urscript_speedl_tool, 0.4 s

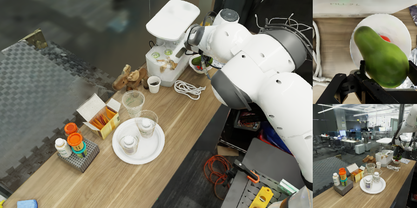R 242 882 914, -7 95 31, 57 -22 79, 60. Camera 978, 0 80 59, 100 0 0

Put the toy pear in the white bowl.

speedl(in_tool([-0.006, -0.005, 0.022, 0.00, 0.00, 0.00]), a=5)
rq_move(192)
